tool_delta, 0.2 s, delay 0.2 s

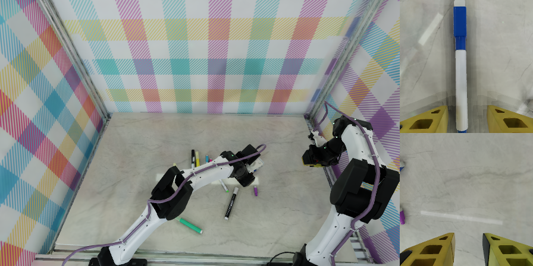R 425 740 438, -26 96 9, 96 26 -3, 23. L 186 849 439, 37 90 25, 55 0 -83, 32. Camera 868, -1 77 63, 100 2 0

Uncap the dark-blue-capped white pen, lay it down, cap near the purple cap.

R500500500500500500501 L496501506500499500501
